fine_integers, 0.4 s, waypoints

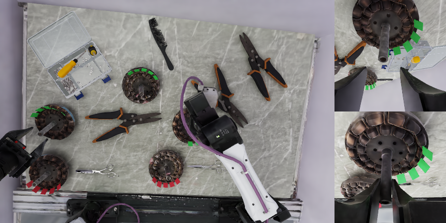R 348 -63 108, -1 -1 -100, -5 -100 1, 16. L 314 445 157, 21 -4 -98, 69 72 12, 50. Camera 477 96 804, -10 -8 -99, 5 -100 8
34791,-6321,10849,31322,-770,-157,1554,31360,44471,15727,11028,27092,643,5018

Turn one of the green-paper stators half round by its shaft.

34768,-5232,11466,28591,-13388,-11,0,31353,44465,15725,11029,27093,642,5048
